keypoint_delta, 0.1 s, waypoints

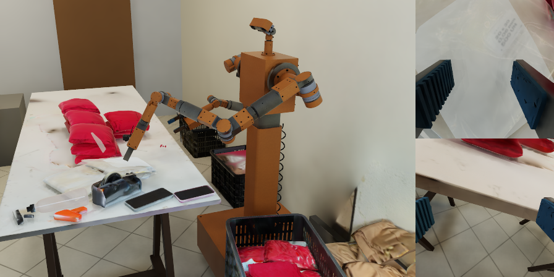R -201 728 2199, -87 38 -31, -43 -27 86, 88. L -344 659 1596, -46 89 0, 1 1 100, 49. Camera 739, 0 34 94, 100 0 0

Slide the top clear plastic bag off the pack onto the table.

R500500500 L499511503500501470500502530
